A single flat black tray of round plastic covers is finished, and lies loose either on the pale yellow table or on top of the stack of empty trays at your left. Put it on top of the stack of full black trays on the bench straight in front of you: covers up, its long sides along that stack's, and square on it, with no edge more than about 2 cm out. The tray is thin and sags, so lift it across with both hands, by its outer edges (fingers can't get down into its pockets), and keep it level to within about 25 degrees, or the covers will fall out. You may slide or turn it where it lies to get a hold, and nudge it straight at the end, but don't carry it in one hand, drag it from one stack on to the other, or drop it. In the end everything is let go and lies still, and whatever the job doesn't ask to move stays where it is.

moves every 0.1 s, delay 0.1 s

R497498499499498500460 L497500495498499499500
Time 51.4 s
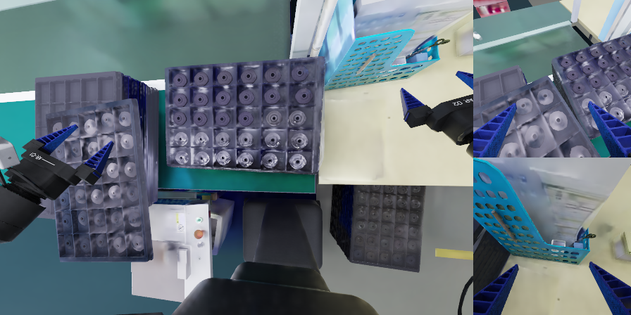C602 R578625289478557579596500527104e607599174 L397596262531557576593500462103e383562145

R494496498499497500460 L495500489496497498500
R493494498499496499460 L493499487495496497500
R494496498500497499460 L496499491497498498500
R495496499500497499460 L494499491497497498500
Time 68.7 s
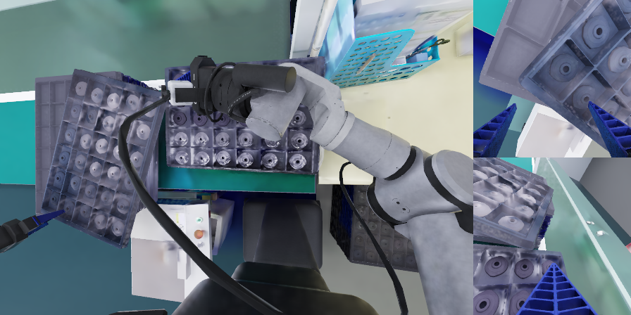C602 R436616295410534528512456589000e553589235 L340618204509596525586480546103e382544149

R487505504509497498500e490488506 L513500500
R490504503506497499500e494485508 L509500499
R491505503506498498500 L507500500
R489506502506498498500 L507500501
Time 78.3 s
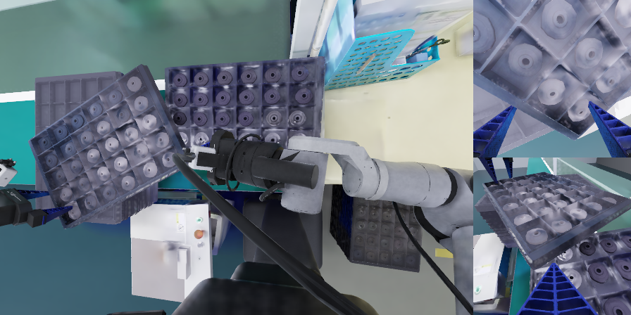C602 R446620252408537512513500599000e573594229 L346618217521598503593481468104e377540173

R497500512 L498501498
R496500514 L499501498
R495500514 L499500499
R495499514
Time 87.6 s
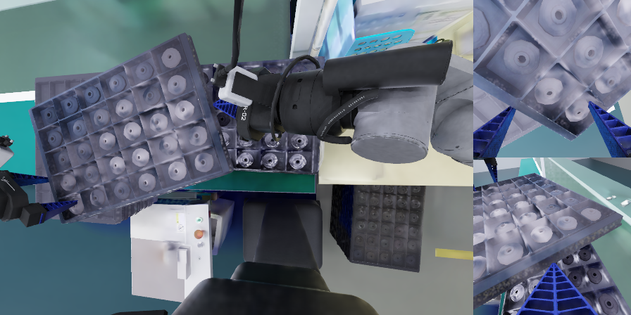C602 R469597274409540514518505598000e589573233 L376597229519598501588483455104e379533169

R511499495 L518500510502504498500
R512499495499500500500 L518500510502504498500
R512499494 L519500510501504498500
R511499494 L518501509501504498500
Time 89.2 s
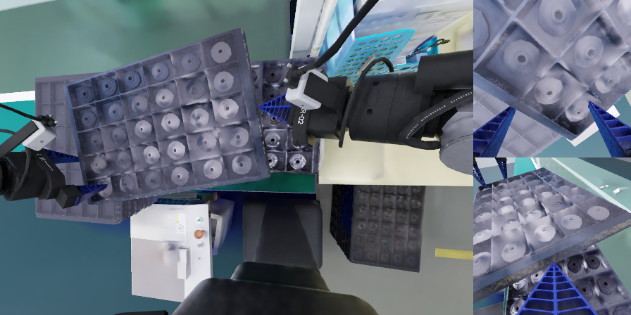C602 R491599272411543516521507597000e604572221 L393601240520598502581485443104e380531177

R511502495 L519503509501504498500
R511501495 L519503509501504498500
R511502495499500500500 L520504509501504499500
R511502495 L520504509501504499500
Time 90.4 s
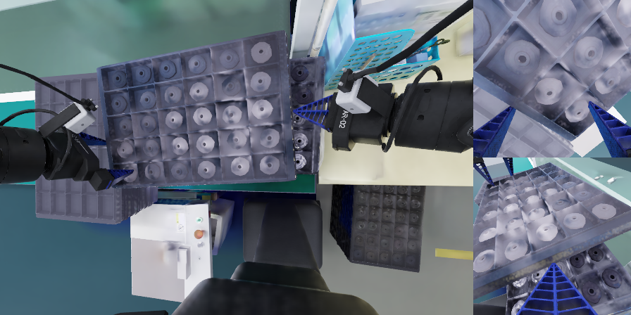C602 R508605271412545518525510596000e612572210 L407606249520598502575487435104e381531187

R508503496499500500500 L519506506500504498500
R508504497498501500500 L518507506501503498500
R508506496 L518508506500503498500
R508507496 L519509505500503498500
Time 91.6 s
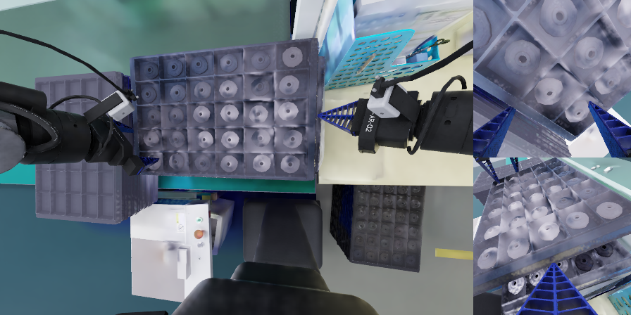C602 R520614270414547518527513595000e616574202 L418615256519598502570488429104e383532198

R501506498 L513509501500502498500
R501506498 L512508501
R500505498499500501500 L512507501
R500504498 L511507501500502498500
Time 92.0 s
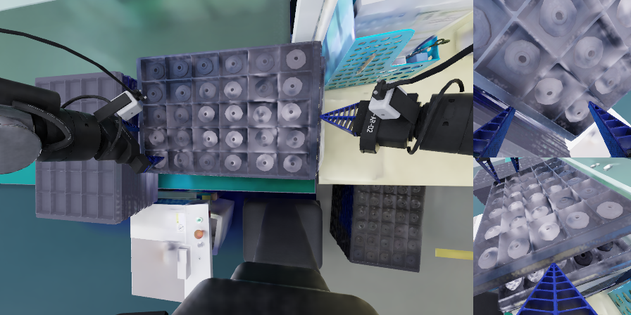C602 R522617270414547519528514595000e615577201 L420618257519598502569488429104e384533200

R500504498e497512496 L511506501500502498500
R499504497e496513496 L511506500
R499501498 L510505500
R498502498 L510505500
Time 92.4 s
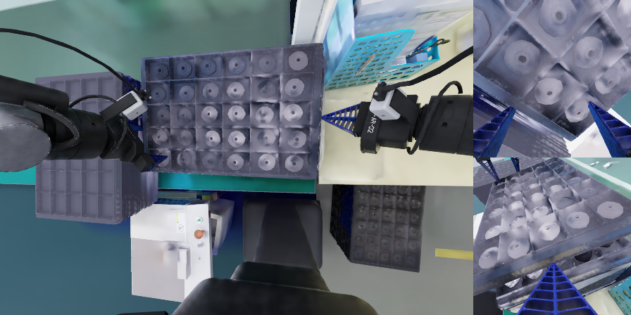C602 R523619270414547519528514595000e614580200 L421620257519598502568488428104e384533201

R498503498499500501500 L510505500
R498504498 L510506500
R498504498e496511497 L510506500
R498504498e495512497 L509506500
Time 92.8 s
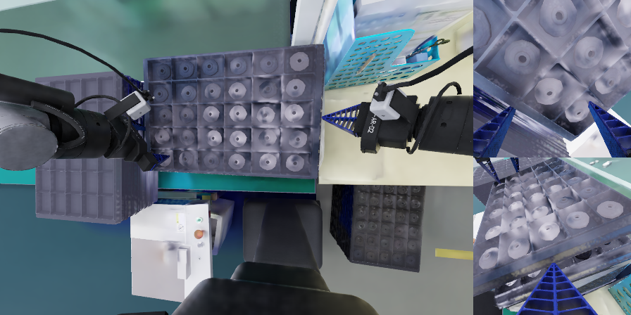C602 R524620270414547519528514595000e614581200 L421622258519598502568488428104e385534202

R498502498 L509505500
R498503498 L510505500500502498500
R498503498 L510506500
R498503498 L509506500
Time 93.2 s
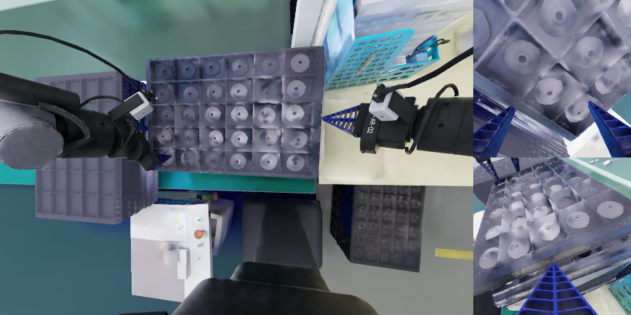C602 R524622270414547519528514595000e613583199 L422624258519598502568488428104e385534203

R497502498e496508498 L509504499
R497501497e497508498 L508502499
R497499498 L509501500
R497499498 L509501499
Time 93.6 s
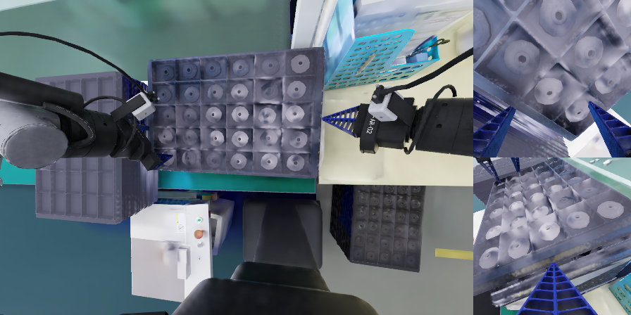C602 R524623270414547519528514595000e612585198 L422625258519598502568488427104e385535203

R497499498 L508501499
R497499498 L508501499
R497499498 L508501499
R497499498 L508501499
R497499498 L508501499
R497498498 L508501499
R497498498 L508501499
R496499498 L508501499
R496499498 L508501499
R499504497 L511506498
R501509497499500502500 L513511498
R500507497 L512509497
R499506497 L511509498
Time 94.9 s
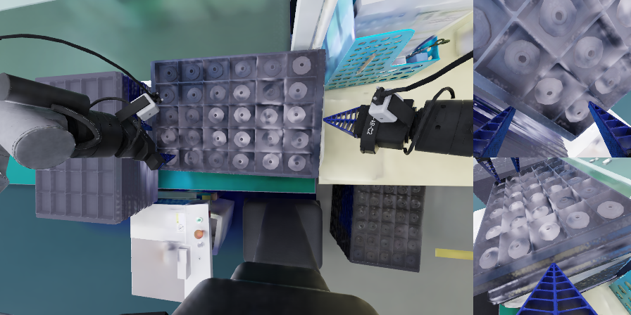C602 R525625270414547519529515595000e612587197 L423627258519598502568488427104e385535204

R499507497 L511511498
R499508497e493514496 L511510497
R498507497e492515496 L510509498
R498506498 L510509499
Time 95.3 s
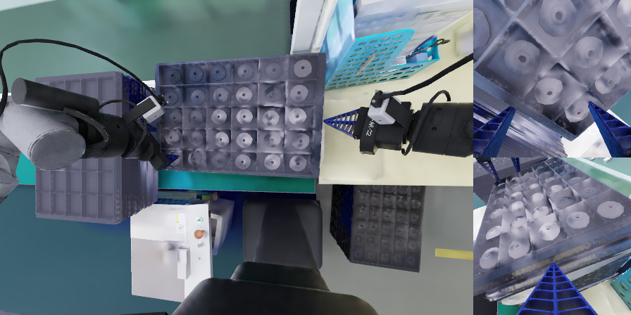C602 R526629269414547519529515595000e611589196 L424630258519598502568488427104e385536205

R498505498 L510507499
R498505498 L509506499
R497505498 L509507499
R499503497e494510498 L506505499
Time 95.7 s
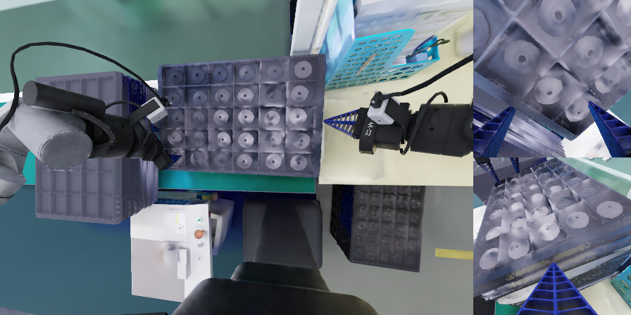C602 R527631270414547519529515595000e609592195 L424633258519598502568488427104e385537206

R501500497e494510497 L504502500
R502498499 L503501500
R504500499 L501501500
R505501499 L498501500
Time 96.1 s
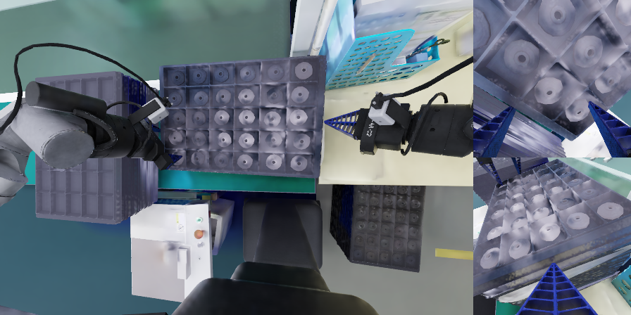C602 R527631269413546518528515595000e608594195 L425633258520598502567487427104e385537206

R505501499 L498501500
R506502500e496506497 L496501499
R507502499e495508497 L496501499
R507501500 L495501499
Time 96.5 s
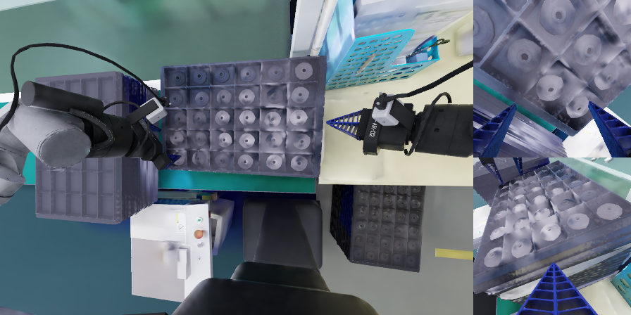C602 R528631269413546518527515595000e607595194 L424633258521598502566487426104e385537205

R507502500 L495502499
R507502499 L494502499
R507502499 L495501499
R505502500e497504498 L497502499
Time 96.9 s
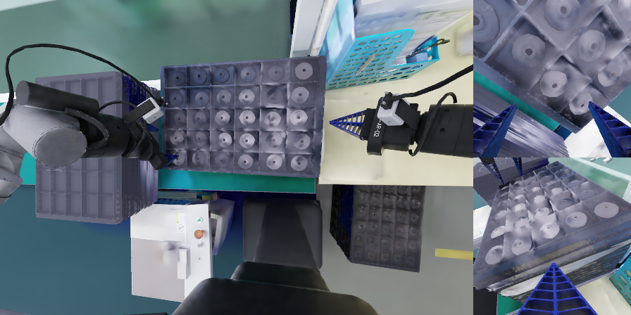C602 R530630269413545518528515595000e607596194 L422633258521598502566487426104e385537205

R503502499e496505499 L499502499
R502502500 L500502499
R502502500 L500502499
R502502499 L500502499
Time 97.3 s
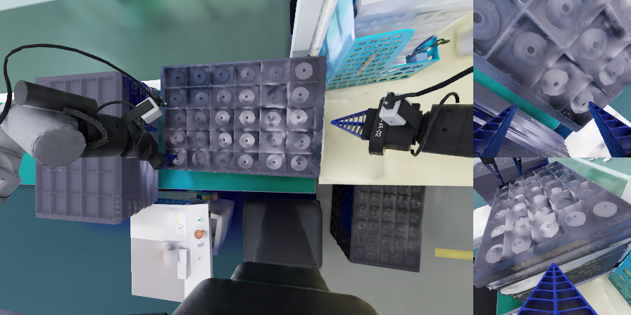C602 R531630269413545518528515595000e606597193 L421633258521598502567487426104e385537204

R502501500
hold
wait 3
R503495500500500499540 L498494500
R505490499500500499540 L496489499
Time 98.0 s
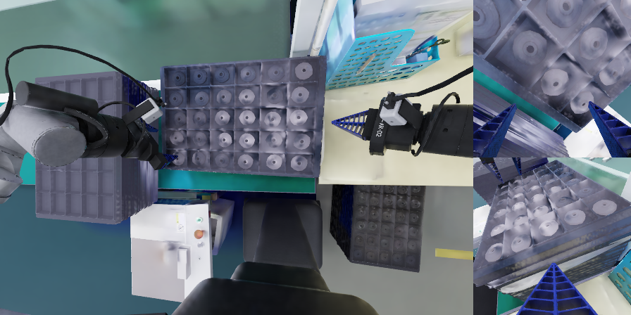C602 R531631269413546518528516595005e606597193 L421633258521598501567486427104e385537204

R505486499500500500540 L494486501
R504486499500500501540 L494487501
R505487499501500500540e499502499 L494486500500498501500
R506487499501500500540e498503498 L495486499
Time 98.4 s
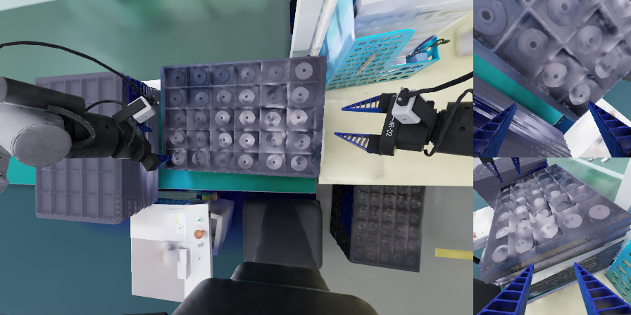C602 R534625269414547518529516594076e608594193 L419628257521598501568486428104e384535202

R505486499501500501527 L496485499501498501500
R505486498501500500512 L496485499501498502500
R506487498 L496486499
R506487498 L496486499501499501500
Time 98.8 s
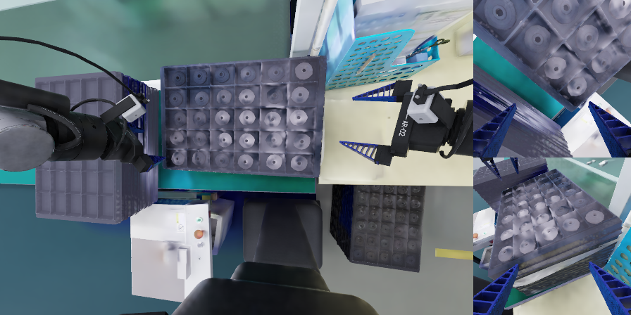C602 R536620268413546519529515595102e609594192 L418622257519598502569488429104e384534200

R504492499e498503498 L497491499
R505492498501501500500e497505497 L497491499501498502500
R506489498 L496488497501497502500
R508488497502500500500 L495486497502498502500
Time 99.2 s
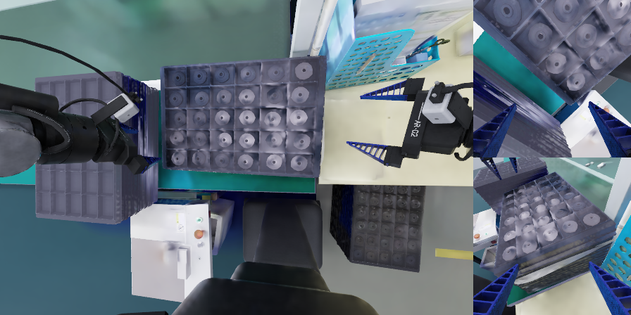C602 R539616268414546520530514594102e609594192 L416618256517598503571490431104e383533197

R508488497502500500500 L495486497502497503500
R508489497 L495486497502497503500
R508489498502501500500 L495486497501498502500
R506490498e498503497 L495489498501498502500
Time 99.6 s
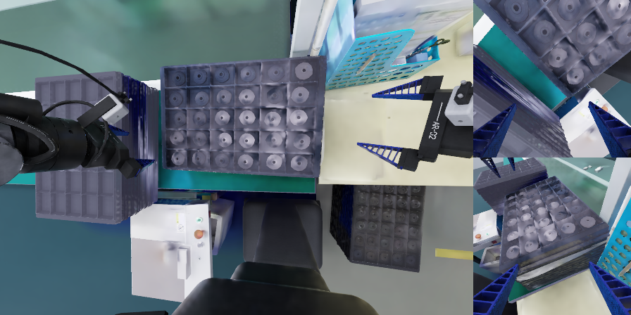C602 R543611267414546522530512594102e610592190 L414613254514599506574493434104e382532194

R507491497e498504498 L496489498502497502500
R508489498502500501500 L495488496502497503500
R509489498 L494487496502496503500
R510491497501501500500 L495487496502496503500
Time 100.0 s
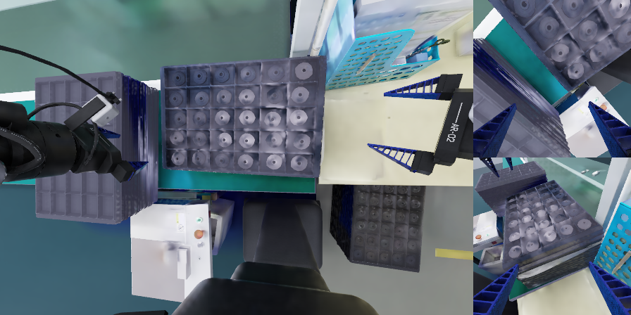C602 R546607266414545523531511594102e611593189 L412608253510599508578497438104e382531191

R509491498502501500500 L495488496502497503500
R505495498 L497493498
R501498499e497504500 L498497500
Re497504501
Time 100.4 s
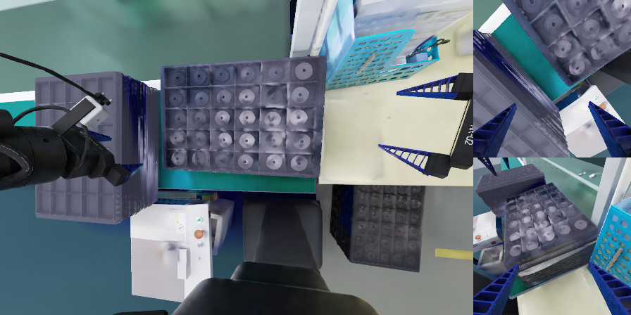C602 R549605265414545525532510594102e611592188 L411605251507599510580500440104e381530189

R499498500
hold
hold
hold
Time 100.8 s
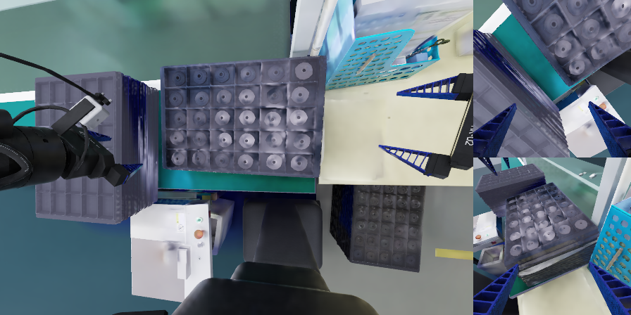C602 R549605265414544525532509594102e611593188 L411605252507599510580500440104e381530189

hold
hold
hold
hold
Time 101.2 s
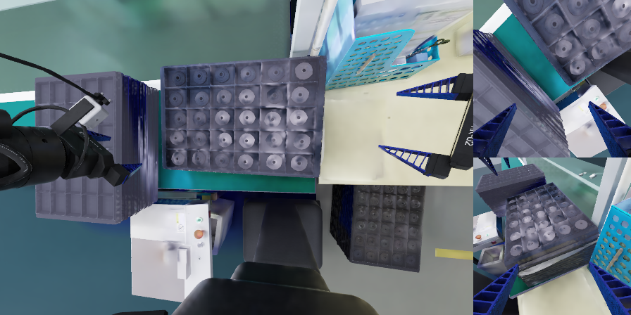C602 R549605265414544525532509594102e611593188 L411604252507599510580500440104e381530188

hold
hold
hold
hold
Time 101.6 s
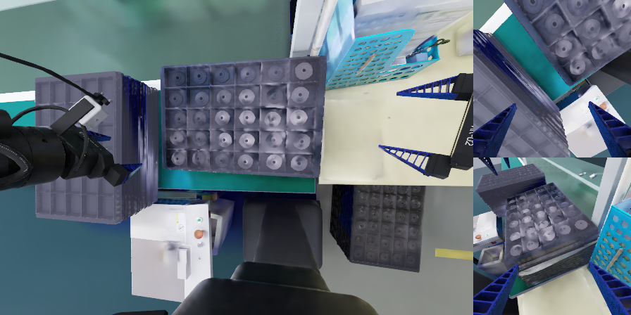C602 R549605265414544525532509594102e611593188 L411604252507599510580500440104e381530188

hold
hold
hold
hold
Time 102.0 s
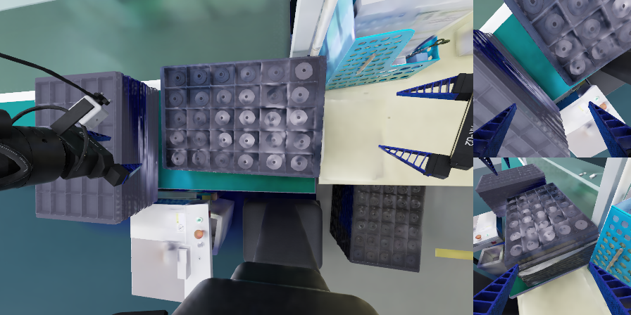C602 R549605265414544525532509594102e611593188 L411604252507599510580500440104e381530188

done
